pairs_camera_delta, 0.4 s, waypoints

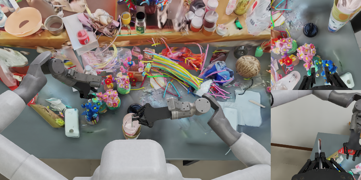R -6 103 942, -99 14 -6, -15 -95 27, 5. L -183 16 1124, 49 40 77, -18 92 -36, 22. Camera 1315, 0 -36 -93

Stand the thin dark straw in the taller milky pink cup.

R: position x=-1 y=+8 z=+20 rotation rx=-0.4 ry=-0.1 rz=-0.1 grip=-5 | L: position x=+0 y=+0 z=+0 grip=-1
